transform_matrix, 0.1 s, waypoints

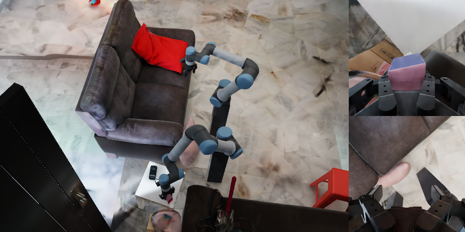R 318 -248 910, -2 1 -100, -68 -73 0, 85. L 402 710 524, -10 9 -99, -78 -62 3, 44. Camera 253 1661 3057, 6 -56 -82, -99 -10 0
right matrix: 0.734 -0.679 -0.019 0.318 -0.679 -0.734 0.012 -0.248 -0.022 0.004 -1.000 0.910; gripper: 0.085
left matrix: 0.614 -0.782 -0.105 0.402 -0.777 -0.623 0.090 0.710 -0.135 0.026 -0.990 0.524; gripper: 0.044

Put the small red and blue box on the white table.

right matrix: 0.734 -0.679 -0.020 0.318 -0.679 -0.734 0.012 -0.248 -0.023 0.004 -1.000 0.909
left matrix: 0.542 -0.836 -0.083 0.402 -0.829 -0.548 0.113 0.677 -0.140 0.007 -0.990 0.512
